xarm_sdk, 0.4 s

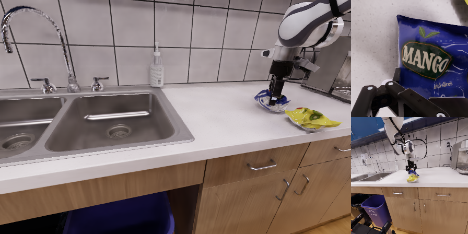R 706 -114 224, 0 1 -100, -81 58 1, 87. Camera 150 440 469, 86 -23 -45, -23 -97 5
arm.set_servo_cartesian([705.7, -114.4, 224.3, 179.5, 0.2, -125.6])
arm.set_gripper_position(844)

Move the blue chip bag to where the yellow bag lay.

arm.set_servo_cartesian([704.5, -115.1, 236.3, 179.5, 0.2, -125.6])
arm.set_gripper_position(798)
